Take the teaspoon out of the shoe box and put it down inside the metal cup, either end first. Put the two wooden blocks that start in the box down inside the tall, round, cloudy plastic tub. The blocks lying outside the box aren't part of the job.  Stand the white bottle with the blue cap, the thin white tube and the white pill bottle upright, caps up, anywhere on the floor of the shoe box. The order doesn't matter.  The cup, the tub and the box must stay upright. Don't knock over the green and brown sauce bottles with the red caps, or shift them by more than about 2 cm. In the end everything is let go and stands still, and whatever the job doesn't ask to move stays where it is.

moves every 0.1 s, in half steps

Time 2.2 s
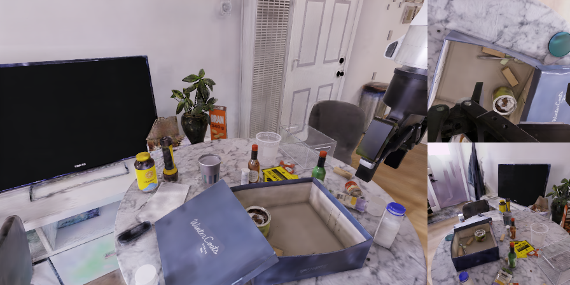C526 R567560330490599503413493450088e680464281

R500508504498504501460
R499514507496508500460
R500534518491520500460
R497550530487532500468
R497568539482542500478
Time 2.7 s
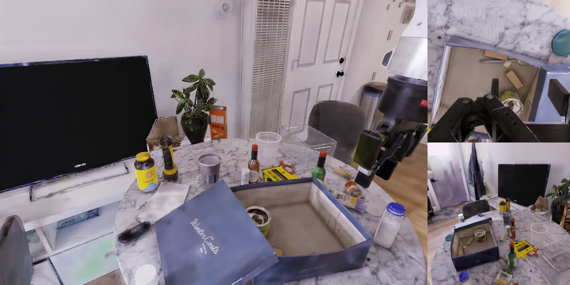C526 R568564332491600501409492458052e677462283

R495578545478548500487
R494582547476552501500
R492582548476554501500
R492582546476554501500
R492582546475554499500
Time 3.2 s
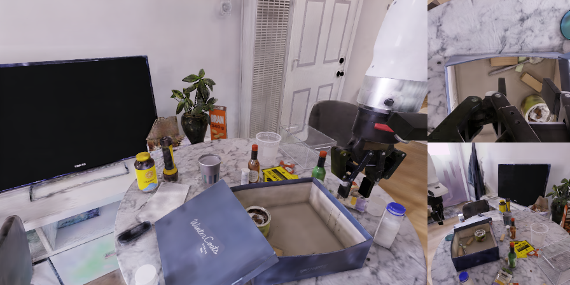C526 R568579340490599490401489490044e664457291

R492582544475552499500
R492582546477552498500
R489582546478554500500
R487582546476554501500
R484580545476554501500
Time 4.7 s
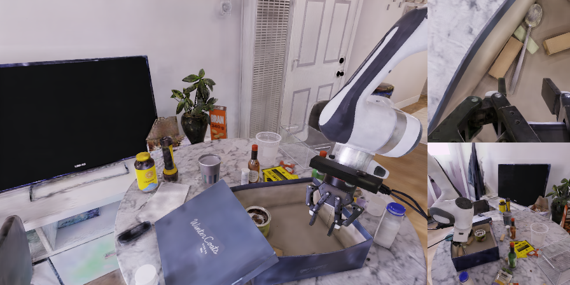C526 R567622358466589470433500574044e627463336

R486538522495522507500
R487530520496518506500
R491526518498514505500
R492520515498512505500
R492518515500512504500
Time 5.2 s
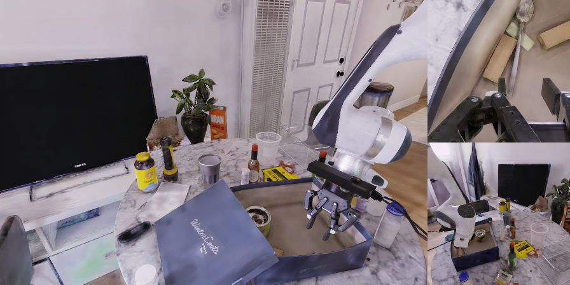C526 R567627359461587471440501580044e624467341

R492518515500512504500
R492518515499510503500
R493514512499508503500
R493510512
R495504512
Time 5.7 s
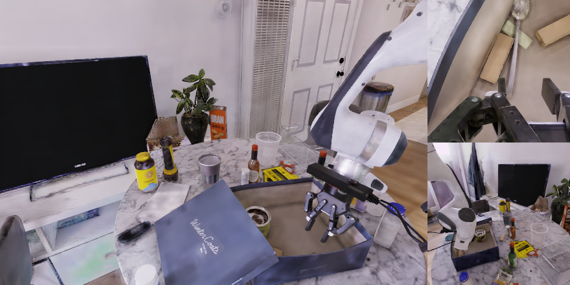C526 R567629360459587471444502583044e623469344

R494502510
R494500510
R494500510
R495500509
R498502505
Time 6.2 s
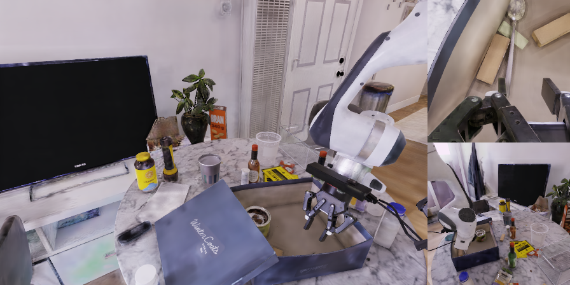C526 R566629361458586472445500583044e623469344

hold
hold
hold
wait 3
R500504500
R500510500
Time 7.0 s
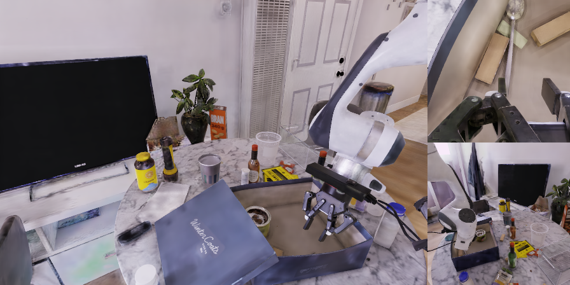C526 R566630361458586472445500584044e622470345

R497516499
R496520497
R496520497
R497520499
R497520499
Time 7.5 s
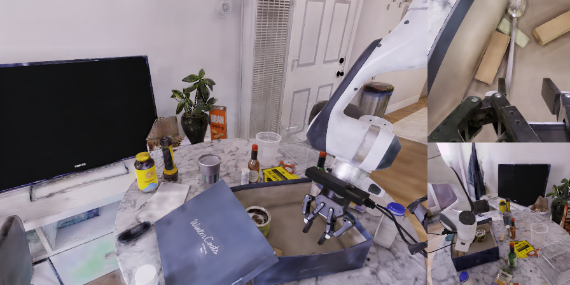C526 R566632360458586472445500584044e621472347

R497522499
R496522500
R495522498
R495522498
R496522497
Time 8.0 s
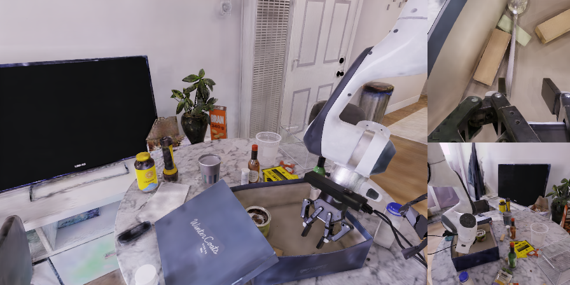C526 R565636360458586472445500584044e619474350

R497522499
R497520499
R496520500
R496522500
R496522500
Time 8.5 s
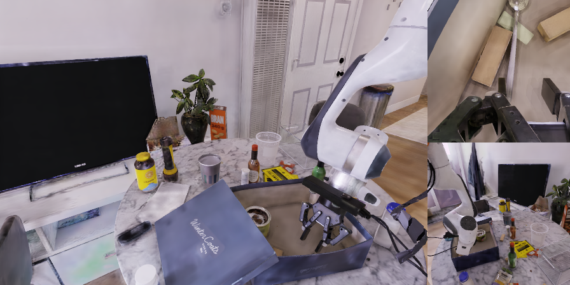C526 R565639360458586472445500584044e617477352

R496524497
R496520497502502499500
R496520497
R497520499
R497518499
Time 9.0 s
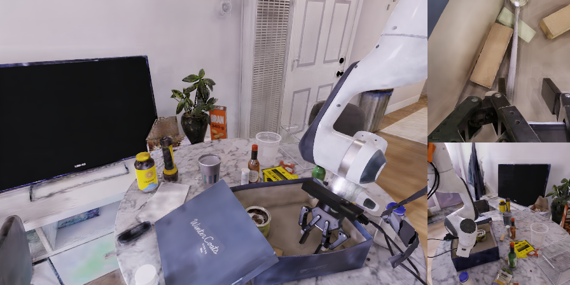C526 R564643359457586473446500584044e616480355

R497518499
R497518499
R497516499
R498516501
R498514501
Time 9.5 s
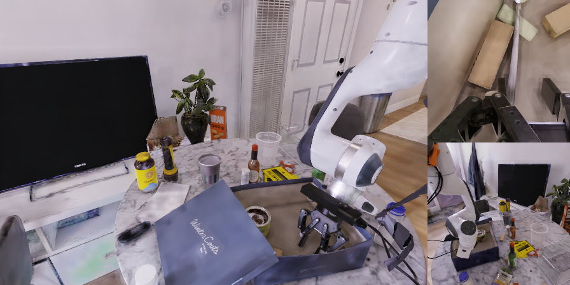C526 R564645359457586473446500584044e614482356

R498514501
R500514500
R500514500
R501514502
R501516502
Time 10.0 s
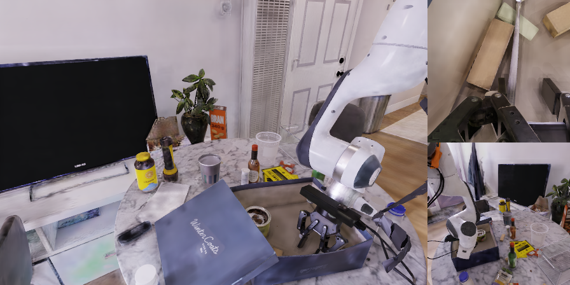C526 R563646359457586473447500585044e614483357

R500500500500500500500
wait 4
R500498500
hold
hold
R500498500500500500460
R500498500500500500460
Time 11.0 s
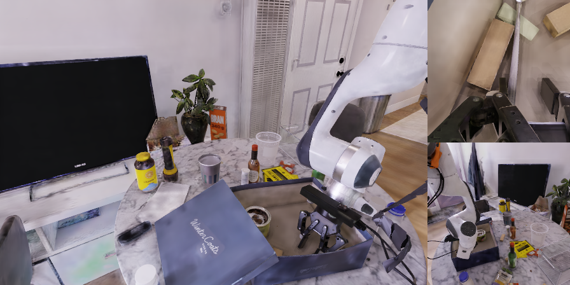C526 R563646359457586473447500584037e614483357

R500498500500500500460
R501500502500500500468
R504498503500500500477
R504498503500500500487
R504498503500500500491
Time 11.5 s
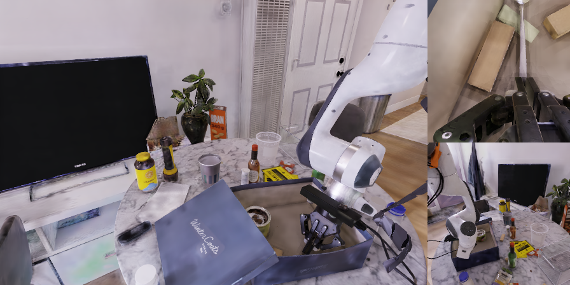C526 R563646359457586473447500585009e614482357

R504498503500500500491
R504498503500500500491
R504498503
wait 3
R500488504
R499480512501498497491
R495450522
R493420530
R492396533
R495382527
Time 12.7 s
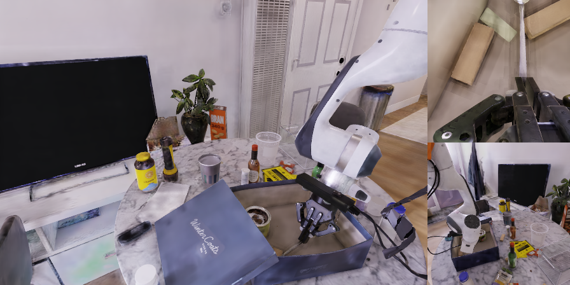C526 R561638366458587474446499584009e617478353

R502396513
R506416499
R512446488495500498491
R513468480493500499491
R509482478493500499491
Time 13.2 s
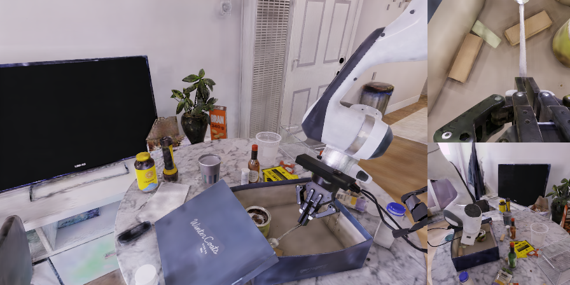C526 R561627369458587475446498584009e623470346

R507488479493500499491
R505490482495498498491
R503488483
R503488488
R500490491
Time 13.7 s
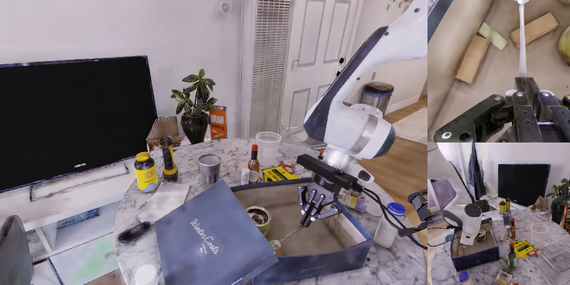C526 R562626367458587473446500584009e623469345

R500492496
R501496497
hold
hold
hold
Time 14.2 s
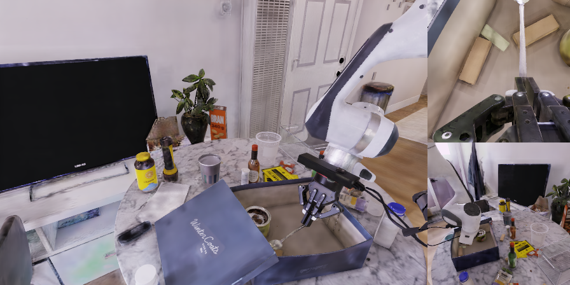C526 R562625367458587473445500584009e624468343

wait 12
R498490501502498499491
R496478502503494496491
R493448508509486491491
R486416516515480486491
R471392527523474482491
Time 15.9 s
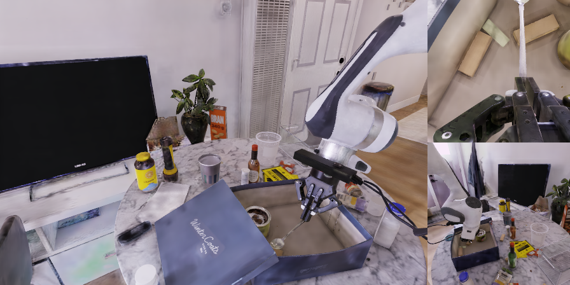C526 R561621369467590473438500578009e625466340

R461378535527472482491
R451384546530470483491
R443394557530470483491
R440418565527472487491
R436438569523476489491
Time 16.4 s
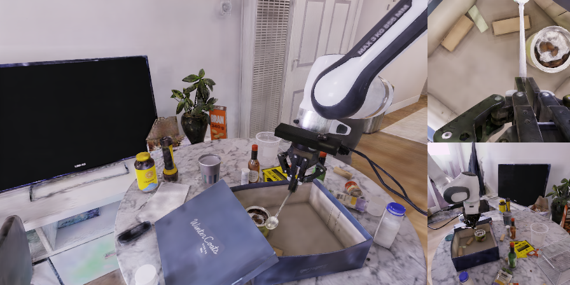C526 R552602378482597486422495562009e630461331

R439454566520478490491
R435466567520480490491
R429474568520480490491
R422480569518478491491
R419484571518478491491
